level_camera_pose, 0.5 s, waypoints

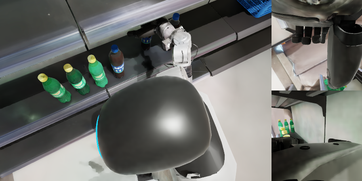R -13 506 499, -99 2 12, 12 2 99, 62, tips -47 64 198, -47 142 205, -40 77 130, -64 82 125, -80 90 121. L -169 628 -193, -91 15 39, -42 -24 -88, 104, tips 6 43 197, 11 170 209, 21 89 128, 40 92 130, 61 100 128. Camera 785, 0 92 39, 100 0 0
R497626375401502512512502599062t500500500i500500500m500500500r500500500l500500500 L458657202409515539458476412104t500500500i500500500m500500500r500500500l500500500

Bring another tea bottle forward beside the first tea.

R510625391428501569569500572068t500501500i500499500
